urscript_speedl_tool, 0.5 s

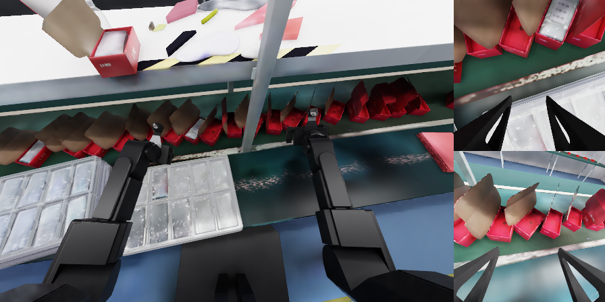R 312 503 394, 13 51 85, 98 -18 -5, 99. L -250 542 292, 5 91 41, 99 1 -15, 58. Base. Camera 639, 0 87 50, 100 0 0

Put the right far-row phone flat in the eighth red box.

speedl(in_tool([0.000, 0.000, 0.000, 0.00, 0.00, 0.00]), a=5) # right
rq_move(2) # right
speedl(in_tool([-0.101, -0.022, -0.047, 0.18, -0.01, -0.42]), a=5) # left
rq_move(103) # left
set_base([0.000, 0.000, 0.000])
